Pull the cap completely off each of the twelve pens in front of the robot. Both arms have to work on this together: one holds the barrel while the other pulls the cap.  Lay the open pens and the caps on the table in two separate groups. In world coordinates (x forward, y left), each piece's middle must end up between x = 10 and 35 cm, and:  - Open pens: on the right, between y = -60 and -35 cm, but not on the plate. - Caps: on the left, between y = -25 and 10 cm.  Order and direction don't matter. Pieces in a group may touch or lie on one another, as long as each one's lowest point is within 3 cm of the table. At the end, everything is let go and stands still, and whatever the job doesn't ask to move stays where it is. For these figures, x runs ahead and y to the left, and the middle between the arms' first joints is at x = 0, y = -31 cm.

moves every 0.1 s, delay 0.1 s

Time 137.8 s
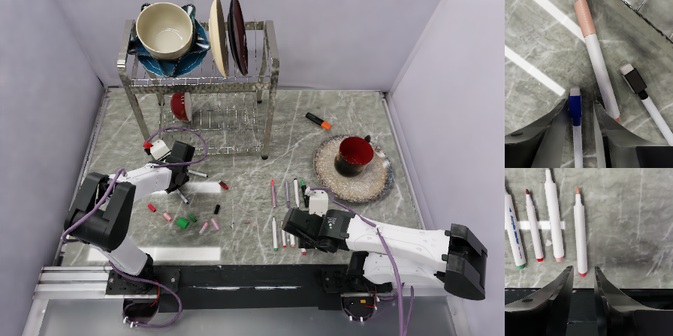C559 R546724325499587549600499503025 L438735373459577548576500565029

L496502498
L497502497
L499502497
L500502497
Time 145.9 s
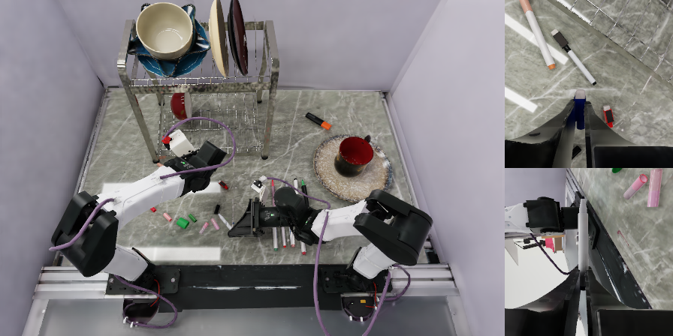C559 R492711324406533510535592518008 L461713371467569564580485558012

R556542500505513464493 L507538482483507508490
R558540500506513464493 L507540483485507507490
R559538499507512464493 L504540487490505504490
R559535500508512465493 L501542491493503503490
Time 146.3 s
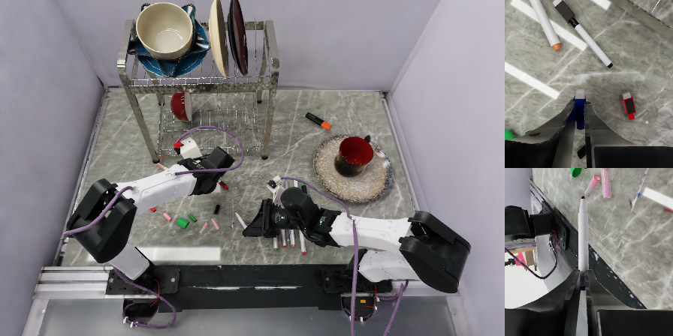C559 R503715325419554524558579519008 L464723367466575557584497554012

R558531501509512466493 L499538494496502503490
R557525504510513467493 L499530497497501502490
R556519506511513468493 L500521500499501501514
R556516508512513469493 L499516501499501500513
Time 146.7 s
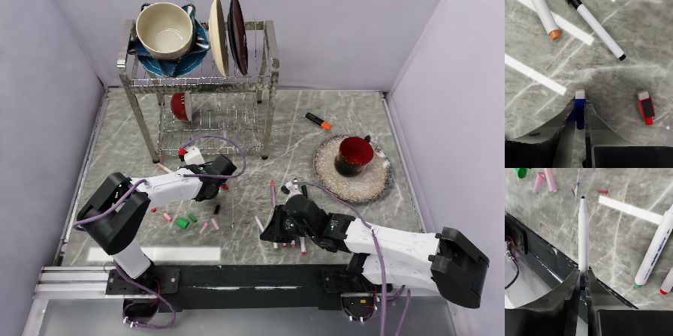C559 R516720325438569536578560519008 L464731366466576555584499554012

R557515508513513469493 L498514500499501501512
R558514508513513470493 L496514498498501502500
R559512508514514470493 L496507497497501503500
R559509510515515471493 L494501496497501503500
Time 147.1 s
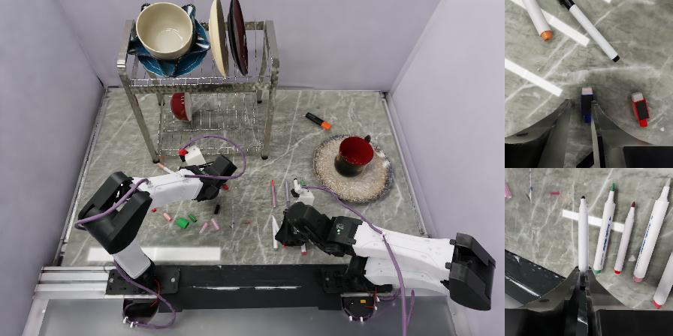C559 R528723326458577549591539517008 L465731367467576556584497554024

R559507511516515471493 L494489496497501503500
R560506512516516472493 L495478497497501503500
R561507512516515474493 L496472499
R561508512516514476493 L497471500
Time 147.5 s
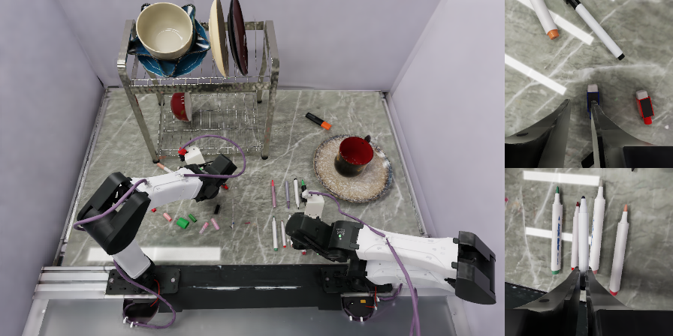C559 R539725327480577561598516512008 L464727366466577555585499553024

R554517510512511481493 L495483498
R548528508509508485493 L494494496497501503500
R538530505506506488493 L495499497497501503500
R525524505505504492493 L496499498
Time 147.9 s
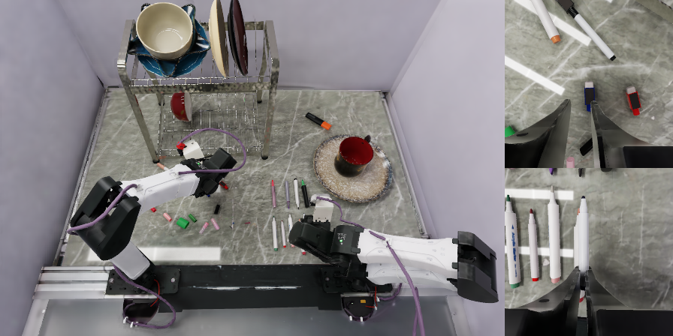C559 R549731328492574566600504507008 L464723366466577555585499553024

R514513506505504495514 L497499500
R511510506505503495514 L498499500
R513508505505503494513 L499498501
R516508504504503494500
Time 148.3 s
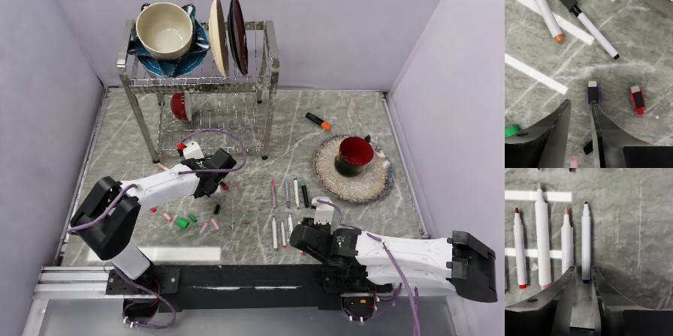C559 R548733329492573567600506506020 L464723365466577554585501553024

R518501504504504494500
R518495503504504493500
R518488503504503493500
R518483503504503493500
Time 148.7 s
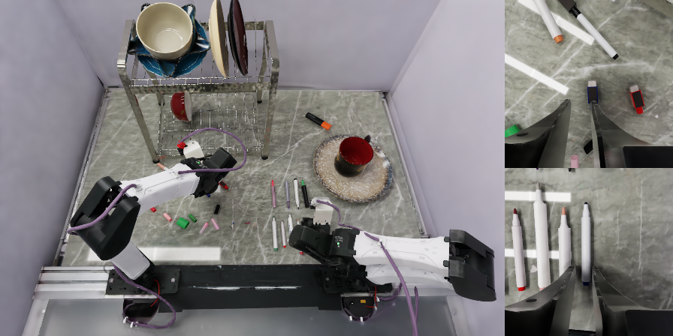C559 R549733329493574567600505506021 L464723365466577554585501552024

R516480504504503494500
R517483503503503493500
R519488503503503491500
R520491502503503491500
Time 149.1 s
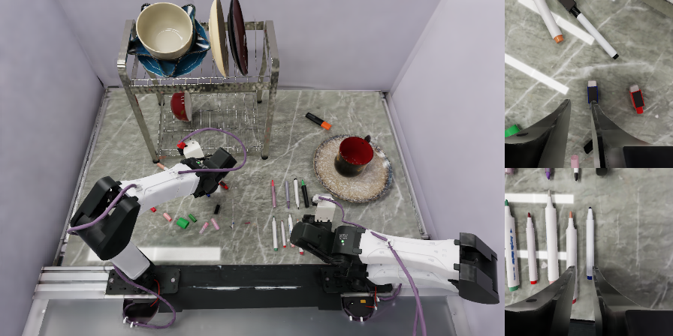C559 R548727329491573568600507506021 L464723365466577554585501552024

R519491502503503491500
R518490503503503492500
R517489504504503493500
R517492504504503493500
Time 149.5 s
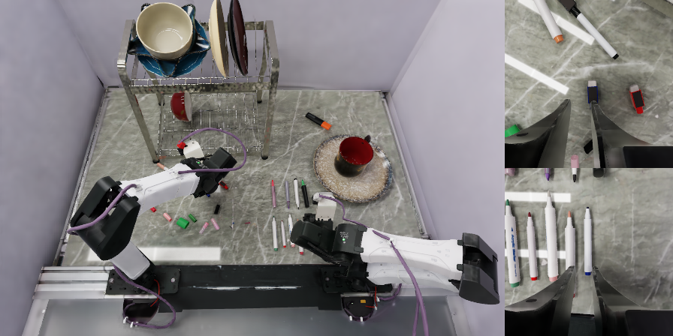C559 R548725329492573568600505505021 L464723365466577554585501552024

R517496503504503493500
R517497503503503493500
R516498504504503493500
R516498504504503494500
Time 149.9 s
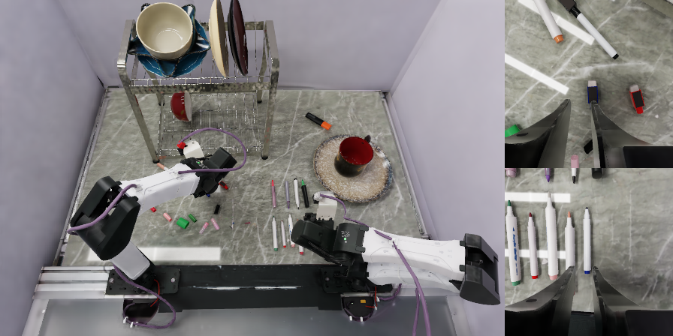C559 R549724329493573568600505505021 L464723365466577554585501552024

R515498504504503494500
R513498503503502495500
R510499502502502496500
R506499501501501497500
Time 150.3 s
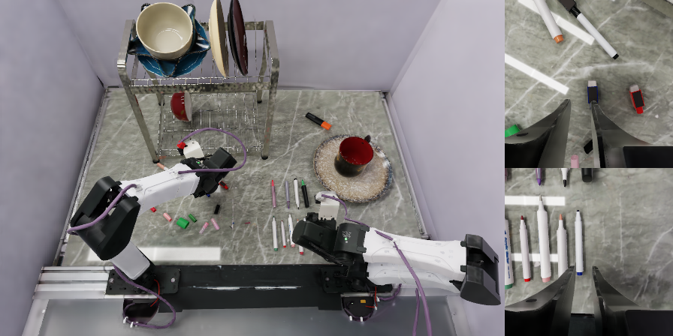C559 R551724329496572569600501504021 L464723365466577554585501552024

R503500501
hold
hold
hold
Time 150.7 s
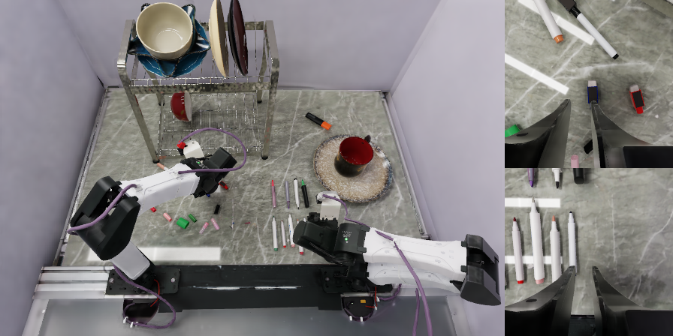C559 R553724330498571570600499503021 L464723365466577554585501552024

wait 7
R492500503499498500521 L498498493
R486500507498495500521 L497496486
R474500513496491499515 L494491473500502500500
R465502517494487498500 L490487461
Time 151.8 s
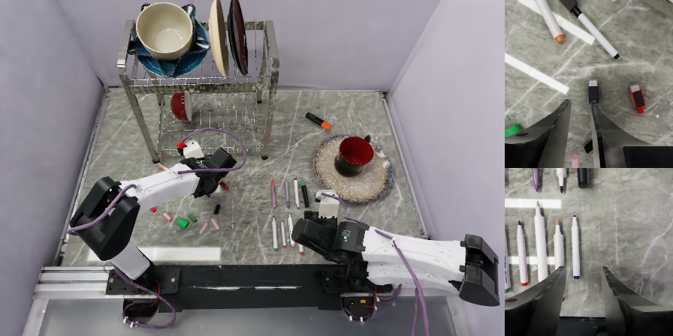C559 R551723332498572570600498505041 L463722364466577554585501552024

R457501519493483498500 L488485452500503501500
R453501520493480500500 L487485451499503501500
R451500520493479501500 L486490457498502503500
R450498520494478502500 L485494464498501504500
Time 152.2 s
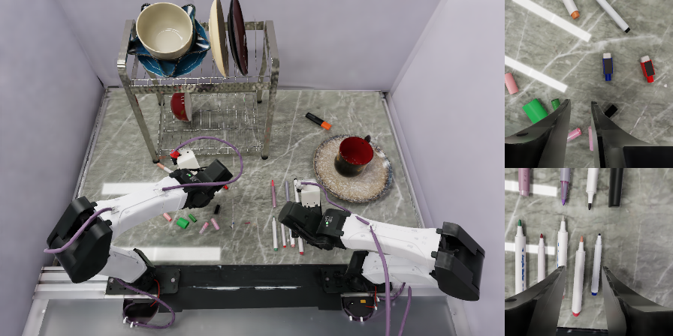C559 R541724338494577564598493517041 L462716352471577557588498548024

R450499520494478502500 L487499476498500504500
R451500519494478502500 L488503484499499504500
R452500519494478502500 L490504491499499504500
R452499519495478502500 L492503493500499504500
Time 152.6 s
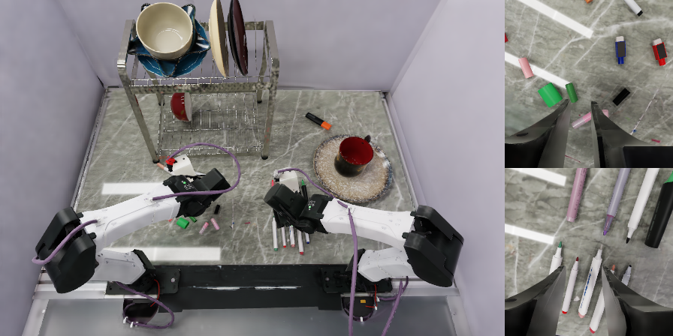C559 R528724345484581557594494535041 L461715347471578555588499548024

R452499518495478502500 L493502495500500503500
R453499518496478502500 L494502495500500503500
R453500518496478503500 L494502496
R454500518496478503500 L496500498
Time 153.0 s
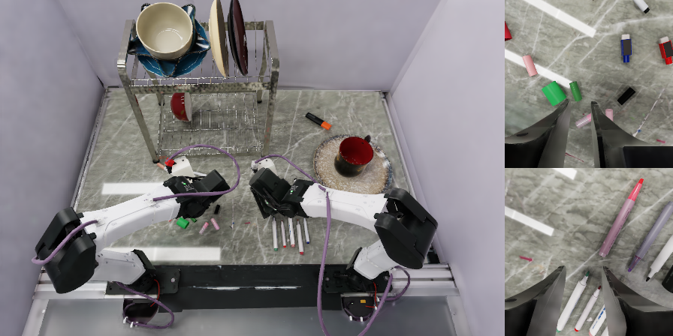C559 R515724352475583550586495551041 L460716345470578554588501548024

R455500518497478503500 L497499500
R455499517497478504500 L498499501
R455499517498478504500
R455499517498478504500
